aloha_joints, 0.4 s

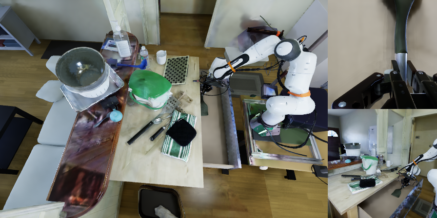R joints 93 -43 -137 -127 -4 151 38, 442 -273 -159, 23 40 -89, 96 3 26, 17. Camera 706 513 1014, 5 -45 -89, -99 -11 0
[1.626, -0.747, -2.389, -2.215, -0.073, 2.638, 0.670, 0.20]

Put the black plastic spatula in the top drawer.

[1.624, -0.751, -2.390, -2.214, -0.075, 2.639, 0.670, 0.00]
